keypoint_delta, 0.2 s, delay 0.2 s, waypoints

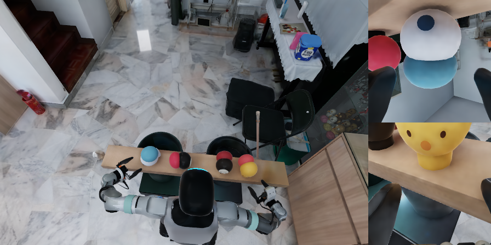R 407 1051 309, -38 32 87, 92 1 40, 75. L -252 995 404, 67 35 65, -67 -10 74, 75. Camera 1869, 1 82 57, 100 -1 0

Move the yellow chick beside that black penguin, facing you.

R495505510500500500500500500 L500500500499500500500501500
